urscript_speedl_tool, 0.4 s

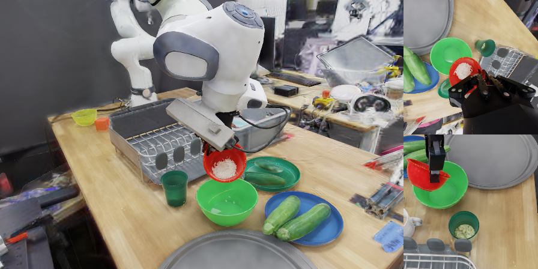R -1 312 582, -19 90 39, -76 -39 53, 6. Camera 493, -2 42 91, 100 5 0

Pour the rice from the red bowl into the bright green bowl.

speedl(in_tool([0.000, -0.001, 0.001, 0.00, 0.00, 0.00]), a=5)
rq_move(255)
